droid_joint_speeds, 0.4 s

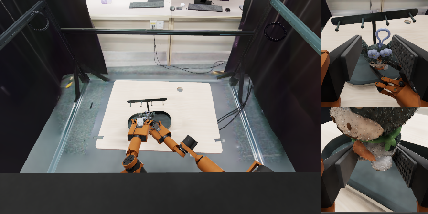R joints 122 -98 -135 -36 -5 1 23, 540 76 78, 74 52 -43, 57 -82 0, 45. L joints -77 -98 149 -97 67 62 -63, 490 91 230, 86 -5 -50, -6 -100 0, 41. Torso joints 18. Base. Camera 58 -1 932, 58 0 -82, 0 -100 -1

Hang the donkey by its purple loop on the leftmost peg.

[-0.01, -0.05, 0.06, 0.04, -0.05, -0.01, -0.03, 0.45, 0.00, -0.01, 0.00, 0.00, 0.01, 0.00, 0.00, 0.43, 0.000, 0.000, 0.000, 0.000]
